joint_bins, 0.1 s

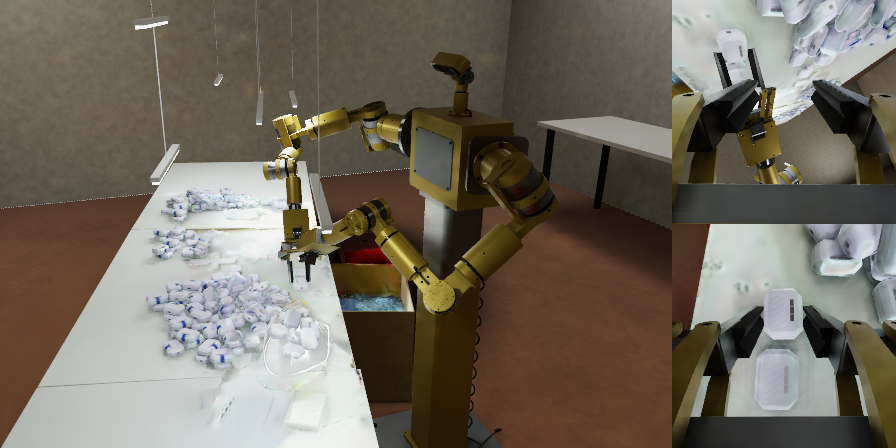R joints -21 56 13 -84 82 56 -18, 443 -77 24, 12 56 -82, 98 -20 1, 42. L joints 41 80 -52 -92 -52 68 -145, 490 -1 138, 23 -81 -54, 94 4 34, 56. Camera 939 1613 851, -32 -88 -34, -94 34 0

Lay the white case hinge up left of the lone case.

128 128 128 128 128 128 128 160 128 128 128 128 128 128 128 160
